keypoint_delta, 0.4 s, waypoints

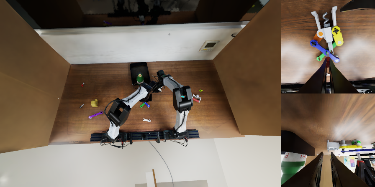R 67 859 375, -65 75 -9, 15 1 -99, 19. L 32 837 263, 1 100 -2, 100 -1 -3, 7. Camera 910, -1 93 37, 100 1 0

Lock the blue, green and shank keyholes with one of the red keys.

R494510499501502494500501502 L500500500493500500506500500
